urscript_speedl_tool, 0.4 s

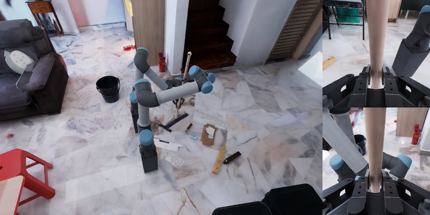R 196 856 1136, -54 53 65, 81 12 57, 18. L 167 1168 1116, -4 47 -88, -99 -10 -1, 18. Camera 1653, 0 73 69, 100 0 0

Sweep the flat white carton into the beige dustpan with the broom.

speedl(in_tool([0.004, -0.001, -0.003, 0.00, 0.00, 0.00]), a=5) # right
rq_move(45) # right
speedl(in_tool([0.002, -0.001, -0.001, 0.00, 0.00, 0.00]), a=5) # left
rq_move(255) # left
